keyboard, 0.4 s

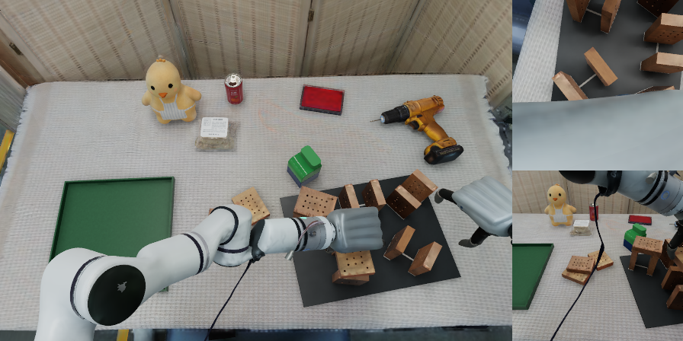R 385 704 202, -34 94 -10, -29 0 96, 83, tips -23 77 141, -28 147 150, -37 81 95, -41 87 70, -53 92 57. L 180 740 160, 8 99 -10, 99 -7 11, 66, tips 0 82 134, 13 140 149, 23 82 97, 37 84 82, 59 86 88. Camera 902, -2 91 41, 100 2 0

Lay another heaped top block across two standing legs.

R> z5 L> d14 f16 s2 i4 e7 j3 x44
